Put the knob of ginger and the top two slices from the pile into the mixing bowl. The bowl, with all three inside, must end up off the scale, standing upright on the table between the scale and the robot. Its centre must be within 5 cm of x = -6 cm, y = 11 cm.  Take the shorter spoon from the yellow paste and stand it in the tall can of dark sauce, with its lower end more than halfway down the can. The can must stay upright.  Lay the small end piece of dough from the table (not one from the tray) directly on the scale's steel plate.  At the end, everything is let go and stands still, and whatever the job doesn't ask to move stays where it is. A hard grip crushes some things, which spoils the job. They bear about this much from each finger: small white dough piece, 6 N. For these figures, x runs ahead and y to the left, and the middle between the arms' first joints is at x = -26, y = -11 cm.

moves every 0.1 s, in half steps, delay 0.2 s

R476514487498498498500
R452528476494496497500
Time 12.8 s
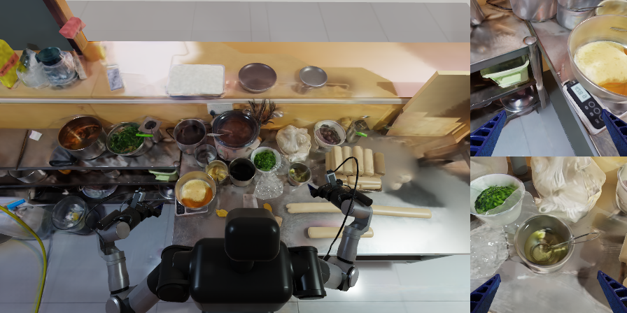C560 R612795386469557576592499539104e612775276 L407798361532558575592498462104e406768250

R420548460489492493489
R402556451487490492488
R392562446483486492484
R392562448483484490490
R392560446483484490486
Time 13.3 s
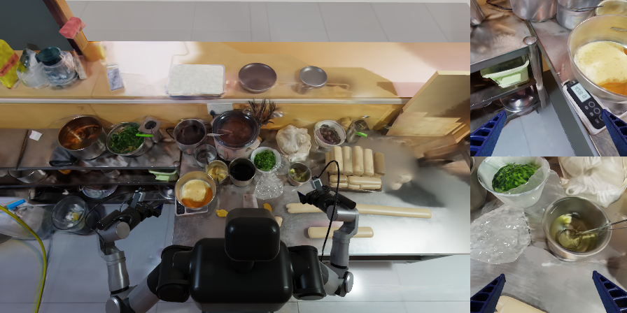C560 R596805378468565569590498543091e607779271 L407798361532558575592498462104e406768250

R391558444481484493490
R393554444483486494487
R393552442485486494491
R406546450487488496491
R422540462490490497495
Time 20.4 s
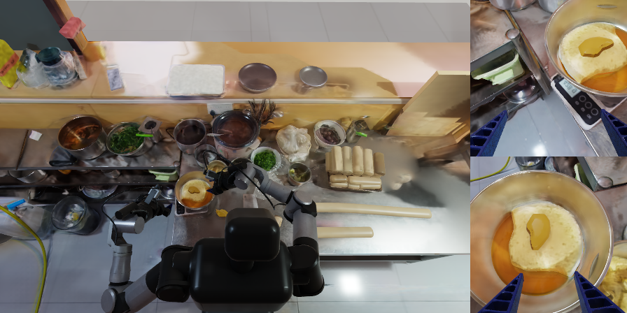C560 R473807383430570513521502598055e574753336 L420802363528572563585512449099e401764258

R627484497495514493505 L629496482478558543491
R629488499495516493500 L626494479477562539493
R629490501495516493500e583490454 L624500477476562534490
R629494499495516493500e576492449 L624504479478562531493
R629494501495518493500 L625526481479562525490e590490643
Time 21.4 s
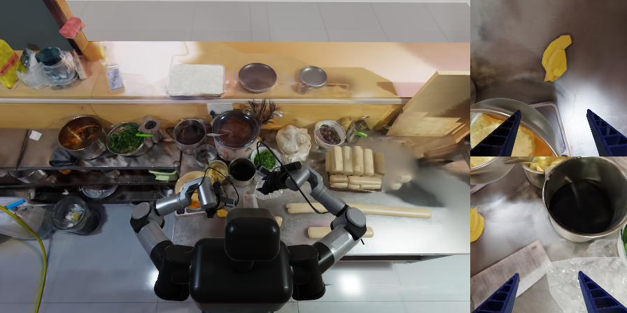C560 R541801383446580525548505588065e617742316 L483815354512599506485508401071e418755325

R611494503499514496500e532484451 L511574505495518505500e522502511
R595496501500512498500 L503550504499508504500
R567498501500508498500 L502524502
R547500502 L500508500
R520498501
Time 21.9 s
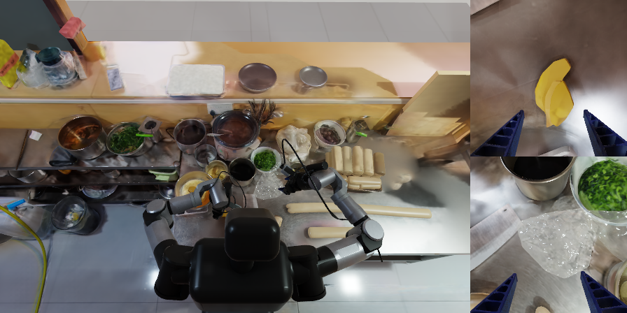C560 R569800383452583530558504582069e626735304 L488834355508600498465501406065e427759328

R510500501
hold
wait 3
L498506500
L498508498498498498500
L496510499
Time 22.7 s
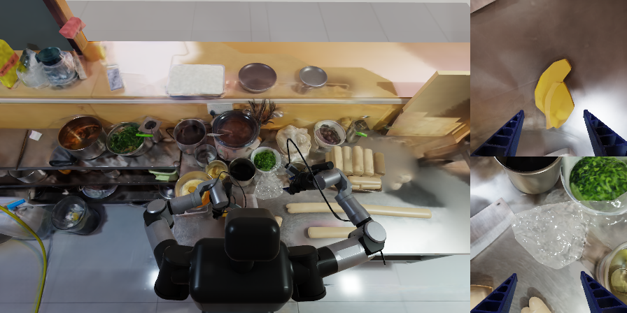C560 R573800383453583530558504581069e627734302 L488834355508600498464501407065e427760328

L496510499
L496506501500498500500
L496508501
L496510501
L498510498
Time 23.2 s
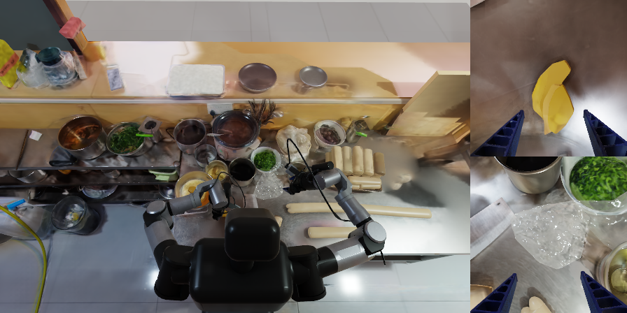C560 R573800383453583530558504581069e627734302 L488836355509600497465500406065e427761327

L500508500
L500510500
L500512500
L500508498
L500506500
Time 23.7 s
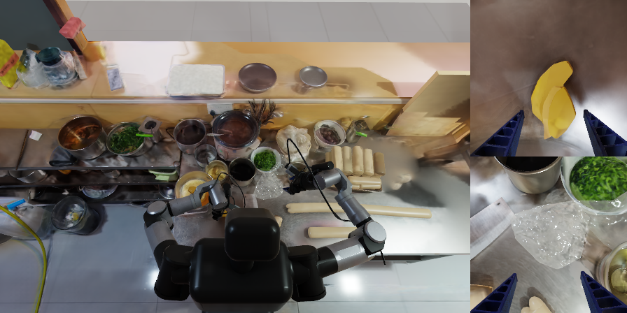C560 R573800383453583530558504581069e627734302 L488839355509600497466500406065e427761327

L500506500
L500508500
L500500500
hold
L500498500
L500496500
hold
L499490496
L499484492
L499488496
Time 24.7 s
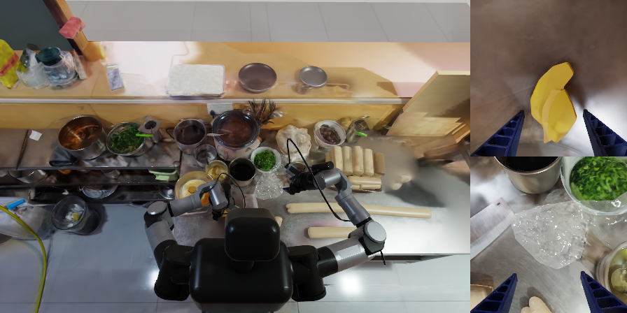C560 R573800383453583530558504581069e627734302 L488840354509600497466500406065e427762327

L500494502
L500496502
L500496502
L498496502
L498496502
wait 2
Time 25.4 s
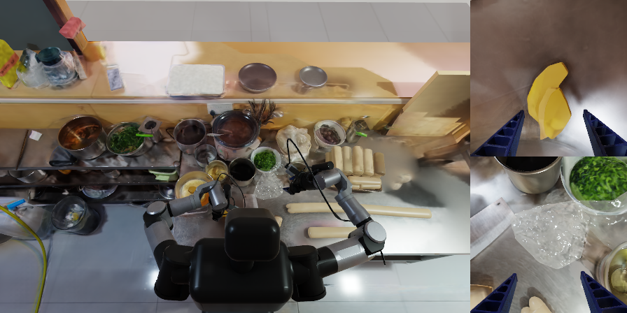C560 R573800383453583530558504581069e627734302 L488838354509600497466500406065e427761326

L500500500502498502485
L500500500502498502485
L500502500500502500460
L500502500500502500460
L500502500500498500462
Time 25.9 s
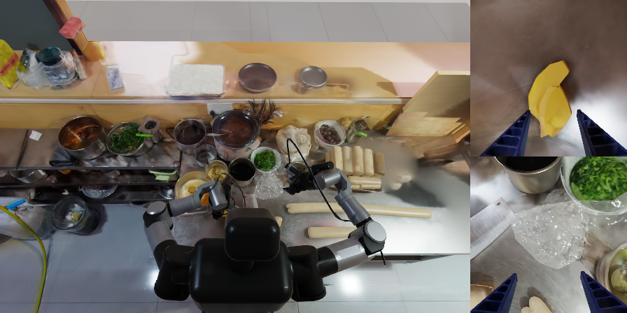C560 R573800383453583530558504581069e627734302 L488838354508600497466500406045e427761327

L500500500500498500473
L500500500500500500473
L500500500500500500473
L509472505
L516442512500498500490
L528404528502484500490
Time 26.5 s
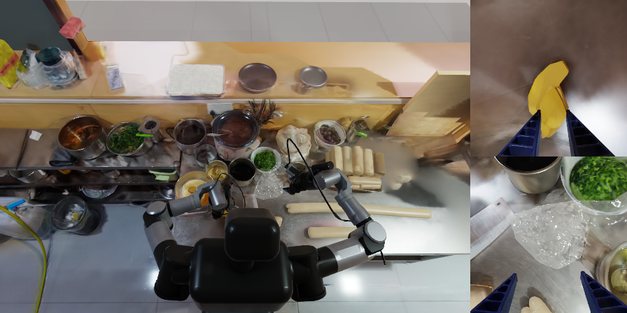C560 R573800383453583530558504581069e627734302 L487837354508600497467500406028e427760327

L529384538502470500490
L515388552502466498490
L494402557502464500490e505424534
L452434563500458500490e474428518
L419458574502458502490
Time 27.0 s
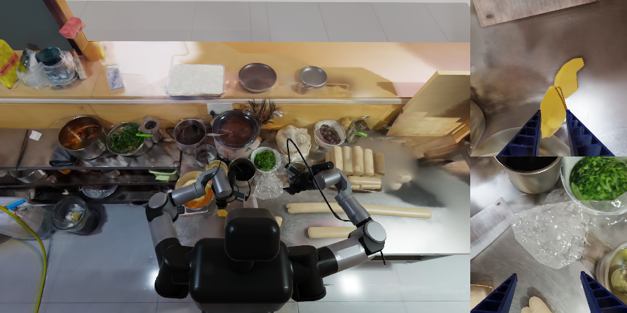C560 R573800383453583530558504581069e627734302 L492813362508600498487500401028e431751334

L394492565500454502490
L389508560500454500490
L386526550500456498490e446486473
L393528545500462498490e454488476
L415538528498472500490
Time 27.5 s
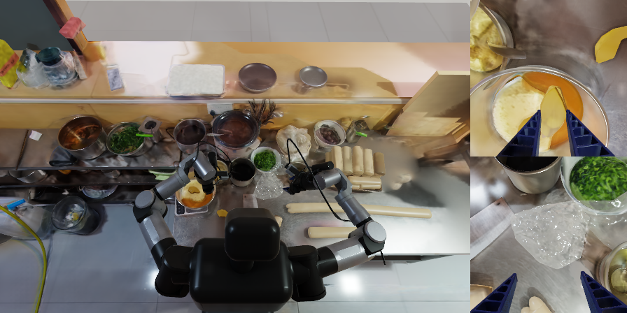C560 R573800383453583530558504581069e627734302 L469808378508600503526501403028e422742333

L436546519498480500490
L465540509500492500490
L482534502
L496520499500500500517
L498508498498498500517
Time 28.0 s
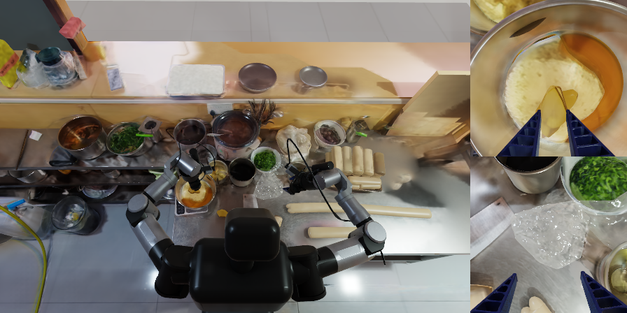C560 R573800383453583530558504581069e627734302 L453817384508600504542501409028e415742329

L500502498500498500514
hold
hold
hold
L484476502498496498500
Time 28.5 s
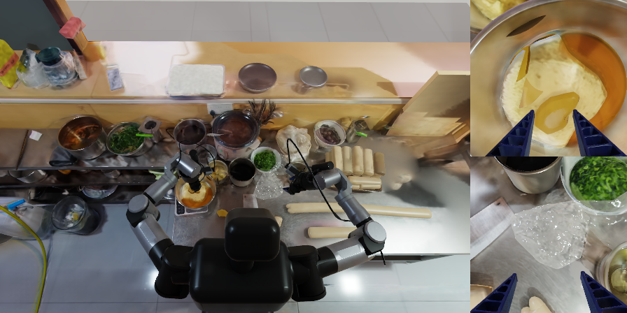C560 R573800383453583530558504581069e627734302 L453819384508600504543501410043e415743329

L473454506497490496500
L448446517491462491500
L434456519484436486500
L424464520480426487500
L430468518478428487500
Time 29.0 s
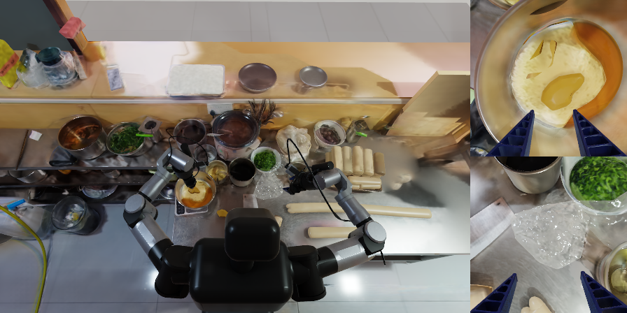C560 R573800383453583530558504581069e627734302 L446811385512599500559493419043e414739329

L438484517479438491500
L445498513483448492500
L467512507489470495500
L480520503494486499500
L496514503
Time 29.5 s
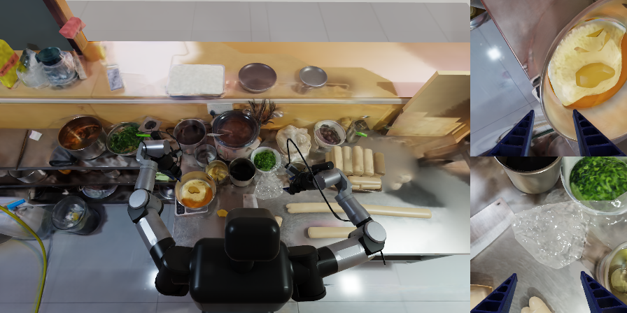C560 R573800383453583530558504581069e627734302 L430807389522597493589477461043e419735333

hold
hold
hold
hold
hold
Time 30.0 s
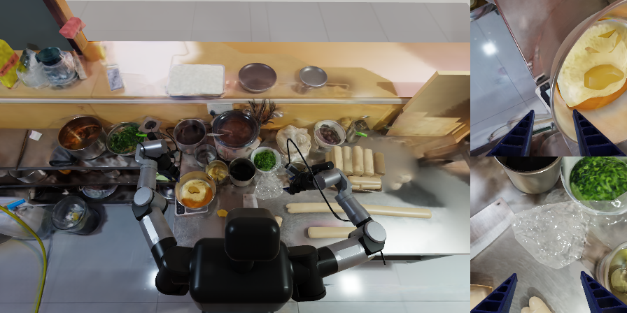C560 R573800383453583530558504581069e627734302 L427809389523597491591476467043e423735335

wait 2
L506522497
L510544497
L513558492
L513556492
L507542491e497522492
L505530493
L504514497500500498460
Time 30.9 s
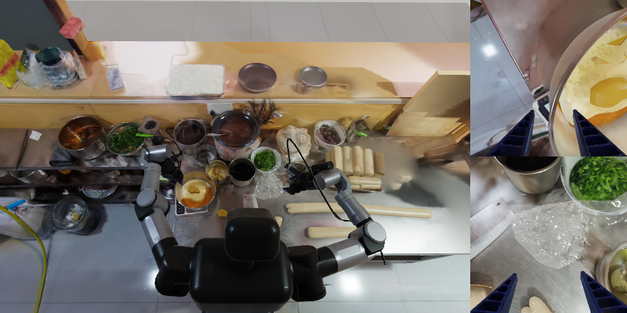C560 R573800383453583530558504581069e627734302 L430819389523597492591476467043e425740335

L502506498500500498460
L500502498500498500470
L500502498500500500489
L502500498500500498494
L502498498500500498495
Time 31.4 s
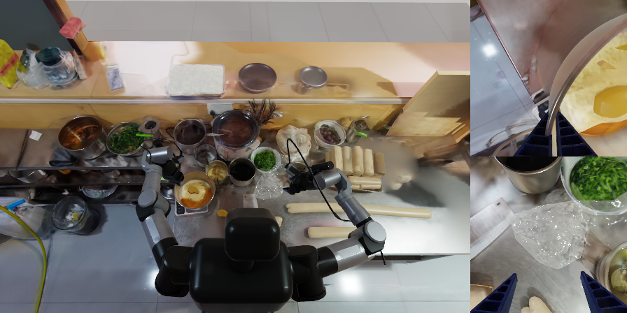C560 R573800383453583530558504581069e627734302 L431823389522597492591476467006e425742335

L504498499500500498495
hold
hold
L502498502
L503482475
